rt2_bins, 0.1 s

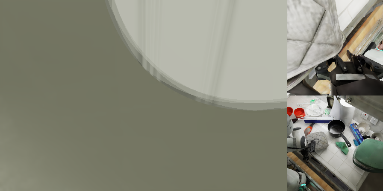R 169 75 -4, -30 -31 -90, -62 -65 43, 38. Camera -1058 1280 964, 31 -78 -54, -93 -37 0

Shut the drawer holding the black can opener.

0 128 128 128 128 128 128 139
